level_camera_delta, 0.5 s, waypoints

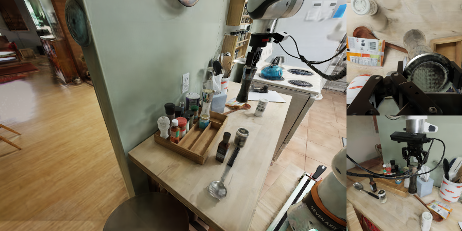R 391 232 740, 0 100 -3, -67 -2 -75, 66. Camera 533, 0 57 82, 100 0 0

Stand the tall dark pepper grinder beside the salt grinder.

R364541440502483501459
